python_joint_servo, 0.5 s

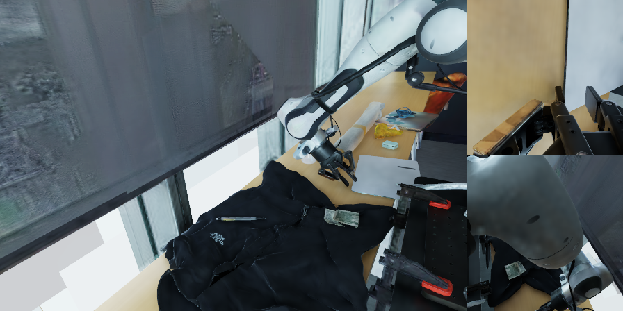R joints -20 75 3 -58 -22 95 -110, 521 -266 26, -65 -16 -74, -73 -13 67, 28. Camera 328 571 511, 58 -70 -41, -79 -61 -9
arm.servo_j([-0.343, 1.311, 0.051, -1.006, -0.391, 1.653, -1.912])
arm.gripper.move(0.028)

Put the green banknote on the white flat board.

arm.servo_j([-0.274, 1.244, 0.053, -1.012, -0.340, 1.578, -1.777])
arm.gripper.move(0.068)
